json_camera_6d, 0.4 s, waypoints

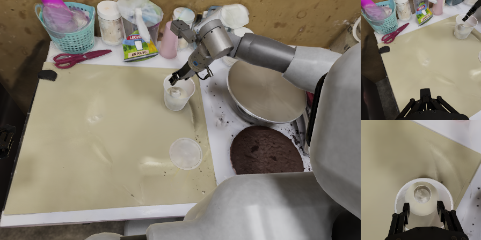R -3 -137 794, -35 21 91, 82 -39 41, 48. L -328 19 452, 14 -35 93, 94 34 -1, 0. Camera 725, 18 -51 -84
{"right": {"position": [-0.003, -0.137, 0.794], "rotation": [-0.446, -0.894, 0.040, 0.824, -0.393, 0.408], "gripper": 0.048}, "left": {"position": [-0.328, 0.019, 0.452], "rotation": [0.306, -0.873, -0.379, 0.942, 0.336, -0.012], "gripper": 0.000}}

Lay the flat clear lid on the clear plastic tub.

{"right": {"position": [0.000, -0.148, 0.778], "rotation": [-0.444, -0.895, 0.035, 0.824, -0.393, 0.407], "gripper": 0.048}, "left": {"position": [-0.328, 0.019, 0.452], "rotation": [0.307, -0.874, -0.378, 0.942, 0.336, -0.012], "gripper": 0.000}}
